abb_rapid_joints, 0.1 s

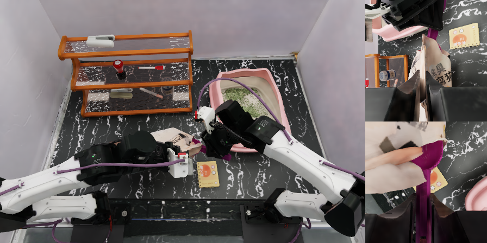R joints 44 69 62 -48 -17 -5, 172 -76 176, 20 58 -79, 84 -51 -16, 20. L joints -70 57 62 -35 -5 39, 134 31 266, 38 -78 -50, -81 -2 -58, 6. Camera -166 10 934, 51 1 -86, 0 -100 -1
T_ROB_R: MoveAbsJ [44.1,69.0,61.5,-48.3,-17.2,-5.0], vmax, fine, tool0;
T_ROB_R: g_MoveTo 20.3;
T_ROB_L: MoveAbsJ [-70.3,56.7,61.6,-35.4,-5.3,39.1], vmax, fine, tool0;
T_ROB_L: g_MoveTo 6.1;

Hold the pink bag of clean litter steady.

T_ROB_R: MoveAbsJ [40.9,61.9,53.8,-41.0,-22.0,-9.1], vmax, fine, tool0;
T_ROB_R: g_MoveTo 0.0;
T_ROB_L: MoveAbsJ [-79.0,61.2,62.9,-30.9,-18.6,34.4], vmax, fine, tool0;
T_ROB_L: g_MoveTo 0.0;
